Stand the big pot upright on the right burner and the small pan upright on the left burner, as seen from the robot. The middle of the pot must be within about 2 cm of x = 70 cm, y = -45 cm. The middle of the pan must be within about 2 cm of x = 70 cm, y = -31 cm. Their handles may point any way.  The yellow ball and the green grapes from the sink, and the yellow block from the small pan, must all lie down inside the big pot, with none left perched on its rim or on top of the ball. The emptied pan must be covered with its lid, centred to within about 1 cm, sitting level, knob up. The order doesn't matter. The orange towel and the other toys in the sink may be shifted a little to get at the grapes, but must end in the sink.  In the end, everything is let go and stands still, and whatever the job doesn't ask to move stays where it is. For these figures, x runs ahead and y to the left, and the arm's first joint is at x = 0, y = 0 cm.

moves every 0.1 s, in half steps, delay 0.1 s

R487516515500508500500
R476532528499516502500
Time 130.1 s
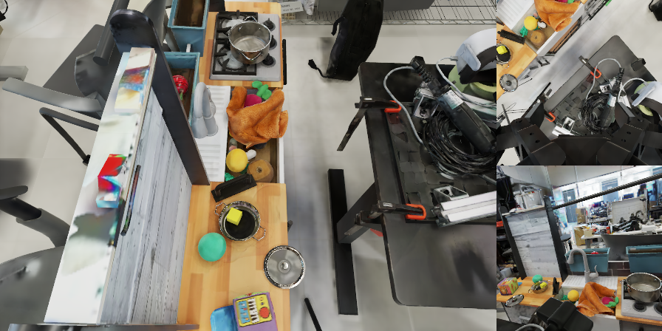C564 R579568358497600501572501569085

R453564556499530502500
R436590578499542504500
R418616600499552504500
R408632614498560506500
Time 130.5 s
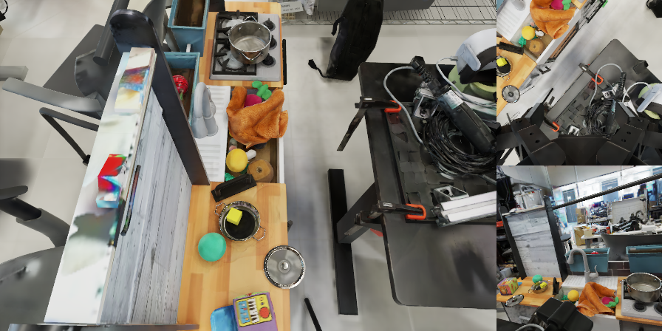C564 R574574363496600502579502561085

R401642622498566506500
R399648628498568506500
R397650629498570506500
R397652629498570506500
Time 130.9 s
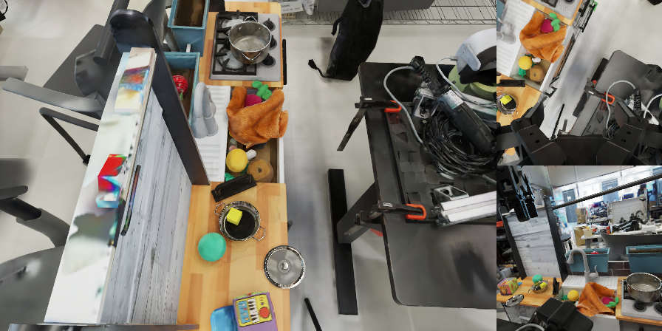C564 R562590378494600503592505539085

R397652629498570506500
R397652629498570506500
R397652629498568508500
R396652631498568508500
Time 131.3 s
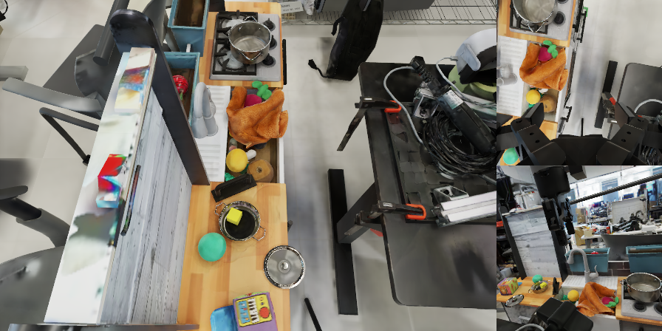C564 R549607393492600504599507511085

R396652631498568508500
R394650630498570508500
R394650630498570506500
R394650630498570506500
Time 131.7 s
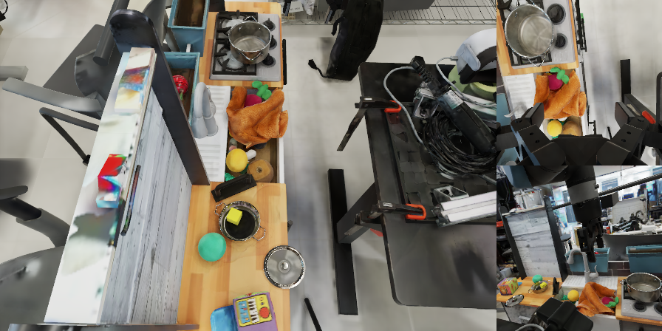C564 R536625409490599506598511482085

R400646626498568506500
R403640621498564506500
R416624608498556506500
R426610594499550504500
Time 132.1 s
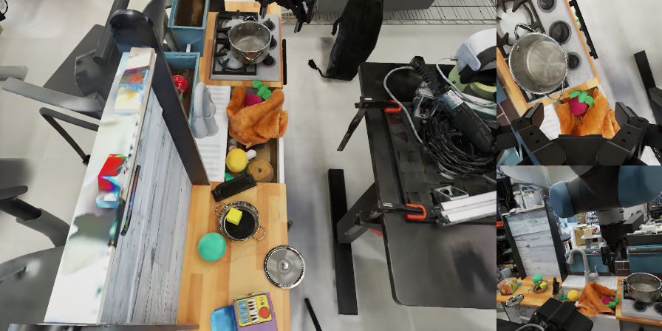C564 R523641424490599508589513456085

R443588574499540504500
R457570558499530502500
R472548537499520502500
R485530522500512500500
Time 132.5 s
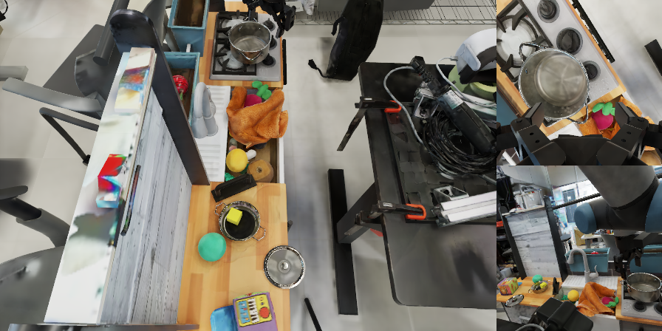C564 R515652434489599510579514441085

R492518512500508500500
R498512506
R501508503
R502506501
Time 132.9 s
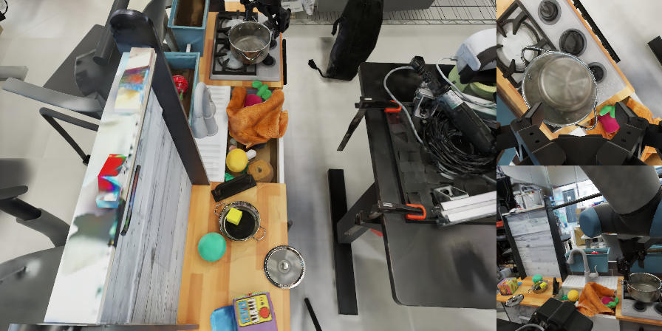C564 R514655436489599510577515438085

R502504501
R502504501
hold
hold
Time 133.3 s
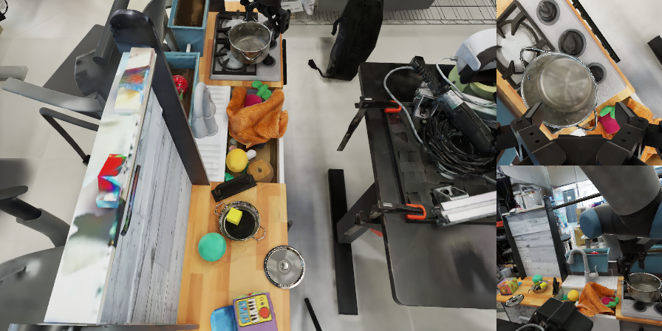C564 R514655436490599510576515437085

hold
hold
hold
R509514490496504499476
R517528480495508496476
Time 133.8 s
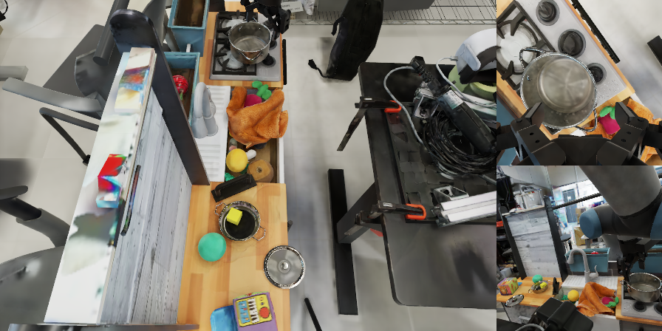C564 R514656436490599510576514437085

R522548476493512496460
R523562474493512496460
R517568480495510496461
R511570487497506497473
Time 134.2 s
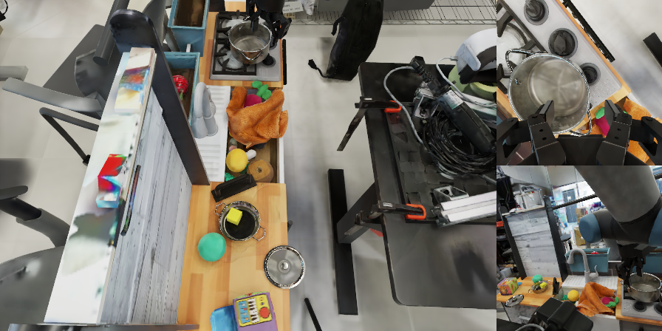C564 R516660434491599508574512434056

R505564491496504499480
R502556494498502499485
R500540494498502499493
R499526496
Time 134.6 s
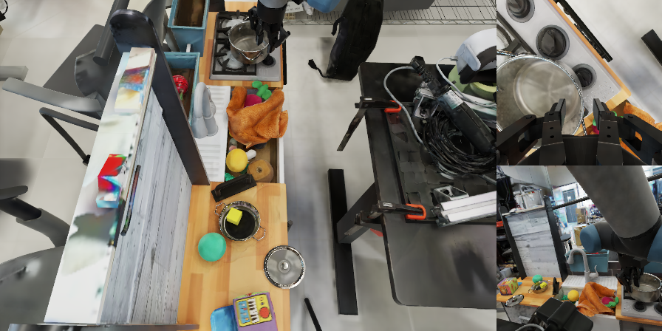C564 R517668433492599507572511432033

R499514497500500500469
R499508497500500500470
R499504497500500500470
hold
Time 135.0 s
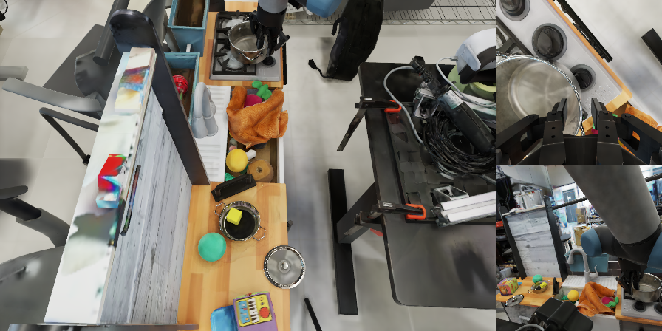C564 R517670433493599507572510432024

R499500497500500500481
R499500497500500500495
R499500497500500500495
R500500500500500500495
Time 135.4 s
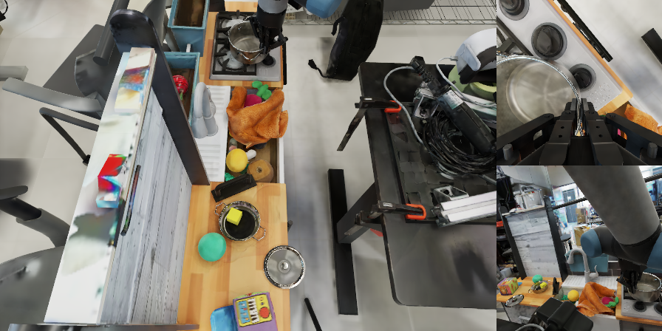C564 R517670433493599507572510432005

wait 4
R500478500
R500454500
R500442500
R499434502
R499448502
R500462500
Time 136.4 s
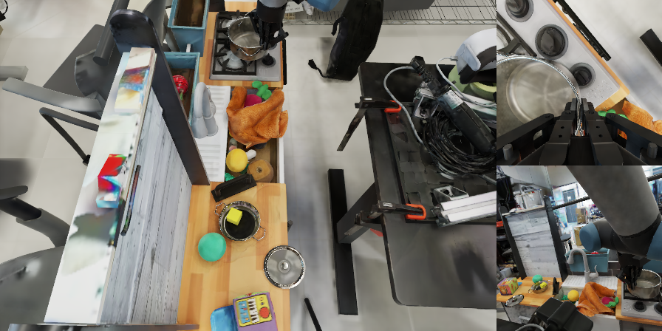C564 R517665433493600507572510432005

R500476500
R499484502
R500488500
R500490500
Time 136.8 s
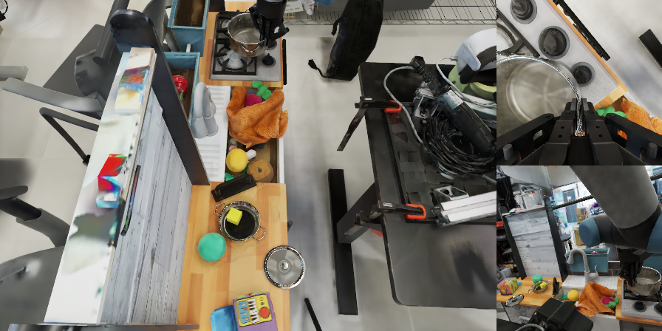C564 R517663433493600507572510432005

R500492500
R500494500
hold
hold
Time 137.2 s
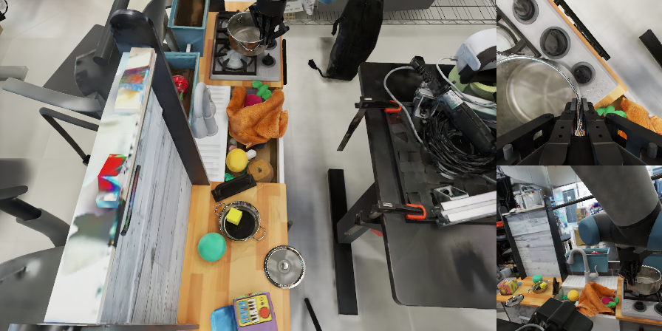C564 R517661433492599507572510432005

hold
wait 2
R499502525500488500495
R497504549500478500495
R492504592500460500495
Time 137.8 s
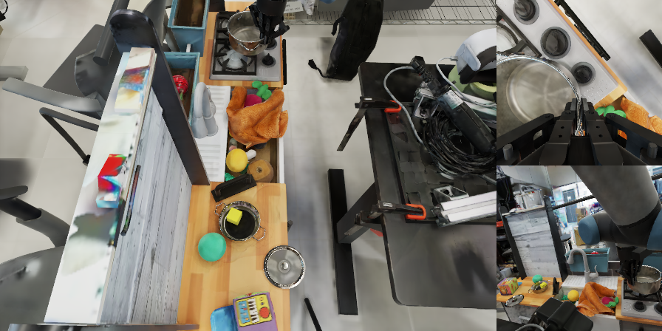C564 R517661433492599507573510433005

R490506625500446500495
R487506649500434500495
R486506665500428500495
R487506670500424500495
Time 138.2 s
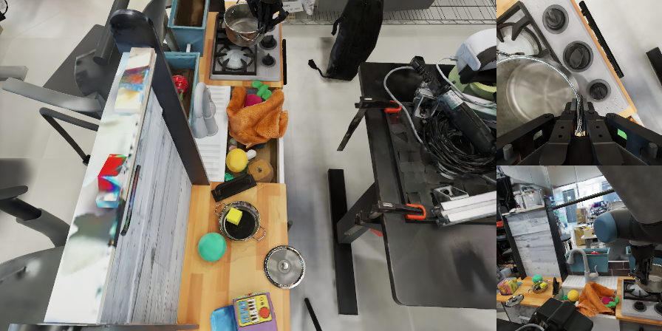C564 R515661446491599506585511449005

R486508672500424500495
R487516655500432500495
R489524637500440500495
R488536599500458500495
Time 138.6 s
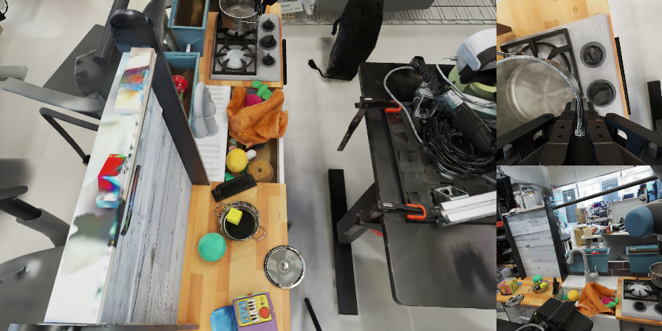C564 R514661466490599503597511477005

R490544566498472499495
R490548539498484499495
R492550520498492499495
R494540511
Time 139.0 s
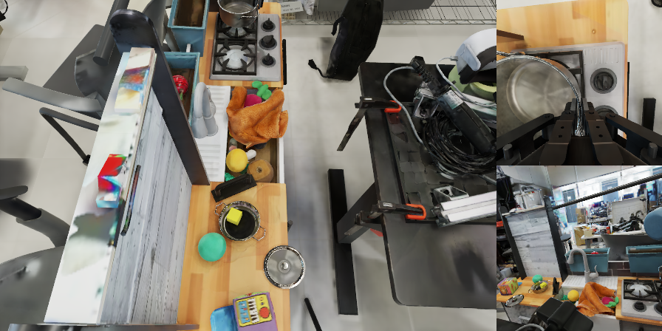C564 R512665475489599501599511491005

R498530508
R499520504500500500535
R499512504500500500535
R501510504500500500535
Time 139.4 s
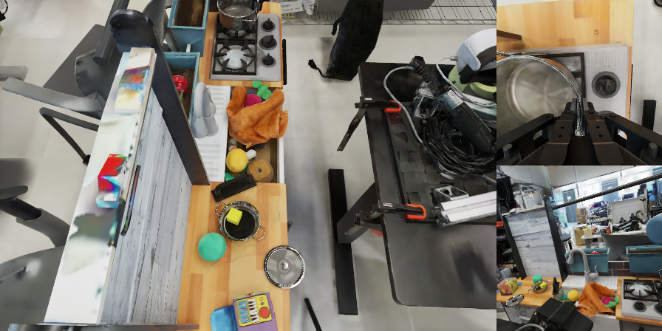C564 R511668476490599501599511492005

R501508504500500500535
R501508503500500500525
R501506503500500500510
hold
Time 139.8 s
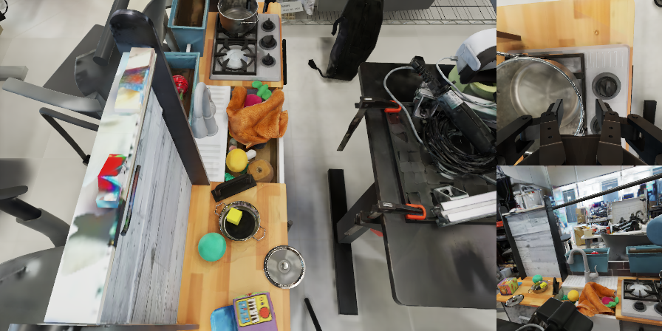C564 R511669476489599501599511492040

hold
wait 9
R503474499
R504450499
R508416480500506500500
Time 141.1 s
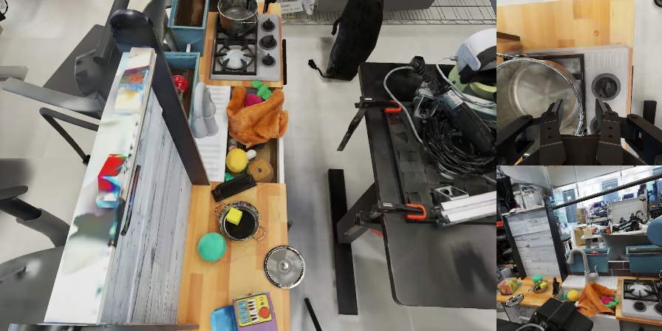C564 R512669477490599501599510492040

R510392461500510500500
R510408409502526501500
R505432363501538503500
R501462324503550503500
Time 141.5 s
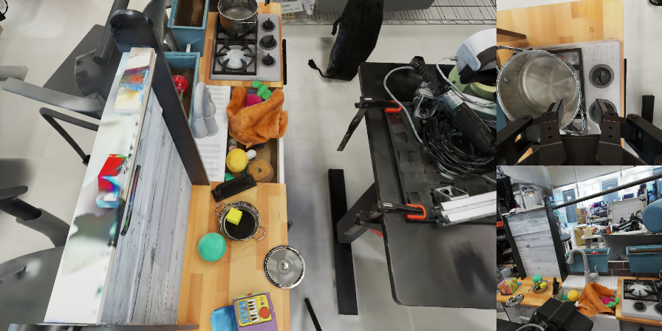C564 R513659472490599501599511488040

R500482299503556503500
R498492286503560503500
R500498280503562503500
R499500277503564503500
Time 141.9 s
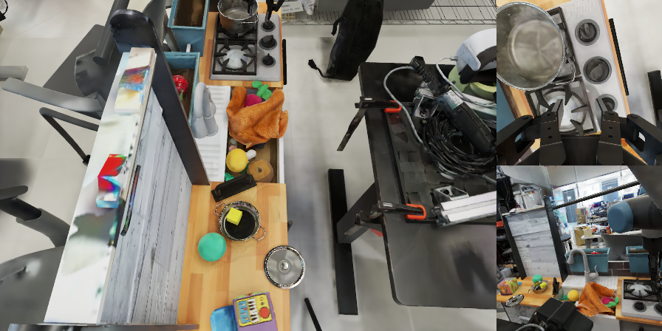C564 R513656450489599504593512466040

R499502277503564503500
R499502277503564503500
R499502277503564503500
R501502278503564503500
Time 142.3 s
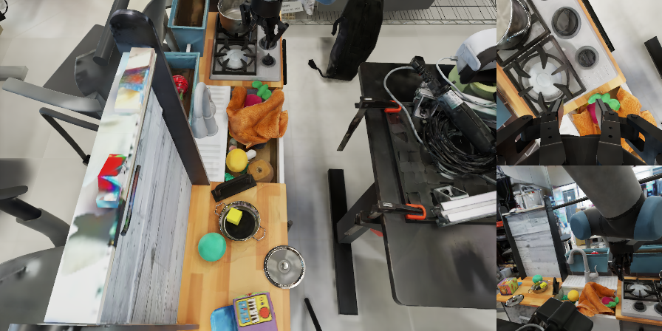C564 R512657423490599508581513443040

R501502278503562503500
R501504278503562503500
R499504277503562503500
R499504277503560503505
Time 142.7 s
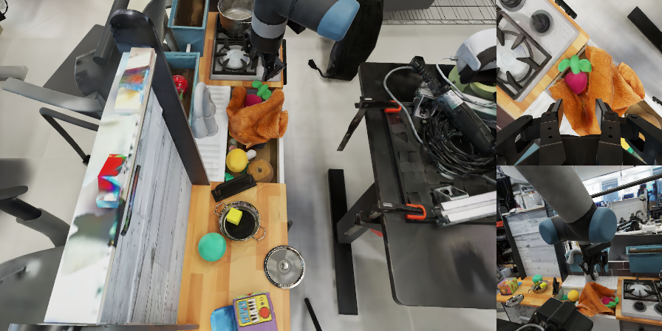C564 R512657396492599512563514424040

R497506277503558503505
R494508278503554503505
R492510277503548503505
R488512276503542503500
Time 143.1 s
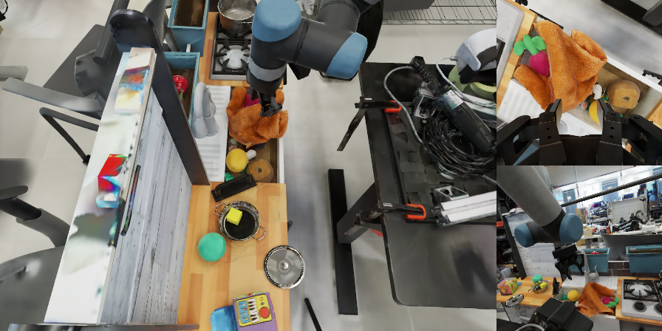C564 R511658370494599514543516411044

R484516277501536503500
R480522278502528501500
R475526278502522501500
R471530279502514501500
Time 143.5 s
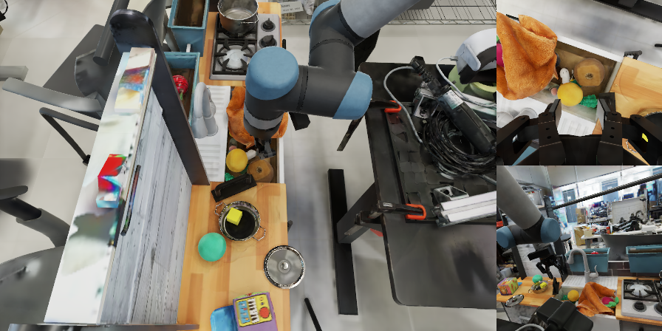C564 R509660343495599516528517405045

R469532279502508501500
R468532289
R469532297
R473528320
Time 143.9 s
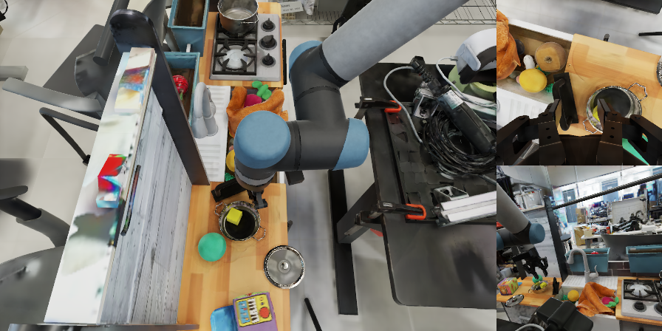C564 R505663317496598517523517404045

R476526342
R483522375
R486518403
R491512436
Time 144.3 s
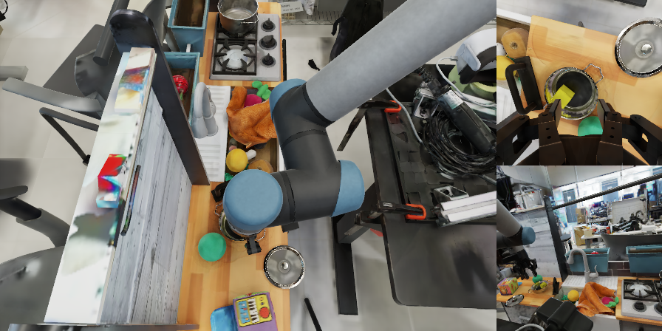C564 R502666298496598517523517404045

R496510461
R498506479
R499506489
R500504494
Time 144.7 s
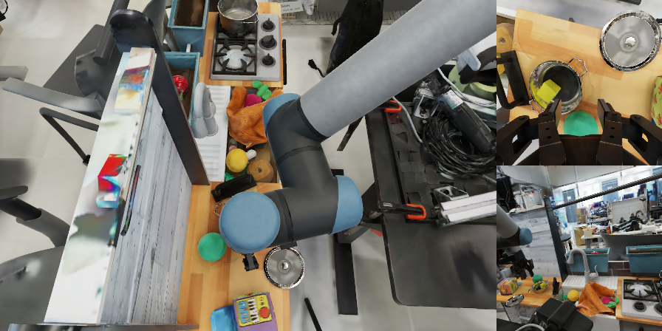C564 R501667292496598517523517404045

R501504496
R501504496
hold
hold
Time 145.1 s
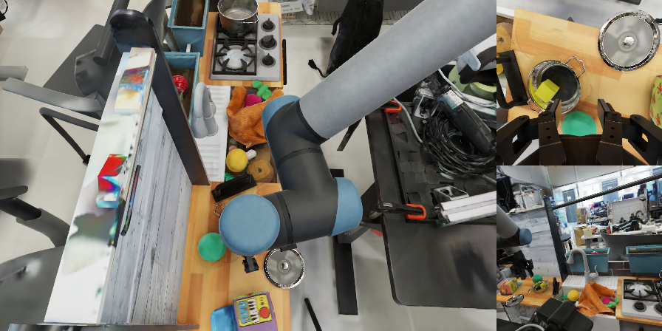C564 R501667292496598517523518404045

hold
hold
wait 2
R502520507498500499489
R503540511498500499489
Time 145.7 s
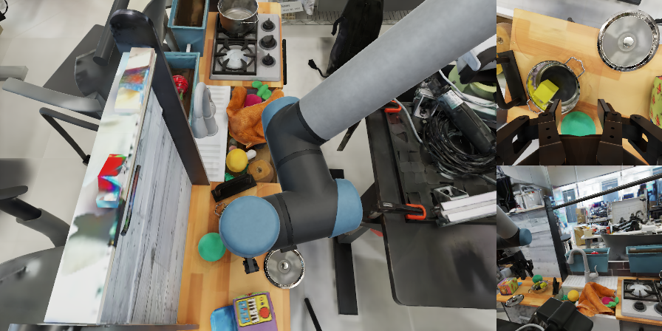C564 R502667291496598517523518404045

R505562516500500500480
R506578521500500500480
R504580520500500500485
R504578520500500500488
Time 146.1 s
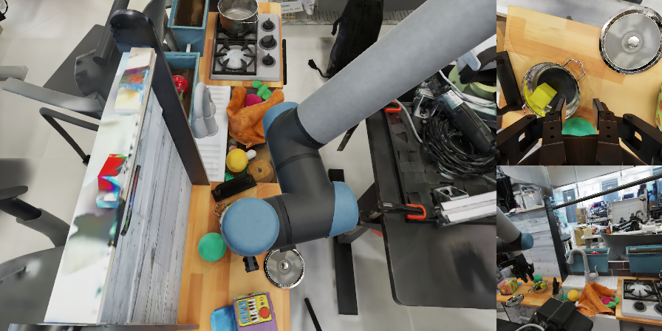C564 R502673293496598517523517404030

R503568518500500500493
R502560515500500500495
R501542511
R501528509
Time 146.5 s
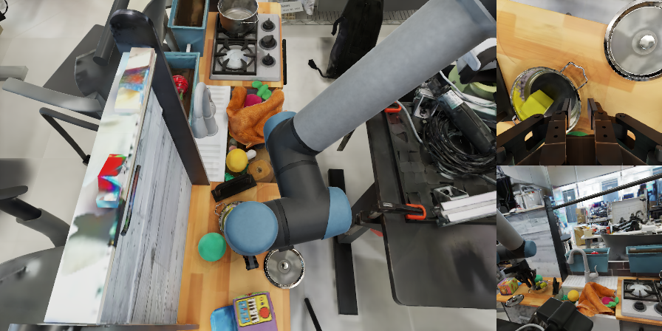C564 R502682294496598517523517404021

R500516506500500500479
R498508506500500500480
R499504504500500500480
R499502504
